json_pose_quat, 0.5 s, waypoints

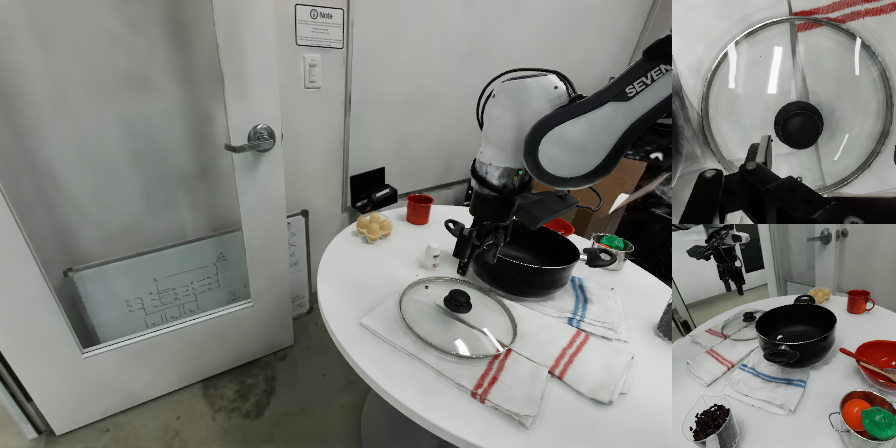R 609 179 149, -3 2 -100, 1 100 2, 84. Camera 354 706 517, 71 -53 -47, -59 -81 2
{"arm": {"position": [0.609, 0.179, 0.149], "rotation": [0.015, -0.004, -1.000, -0.011], "gripper": 0.084}}

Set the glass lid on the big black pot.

{"arm": {"position": [0.633, 0.183, 0.117], "rotation": [0.001, -0.004, -1.000, -0.001]}}
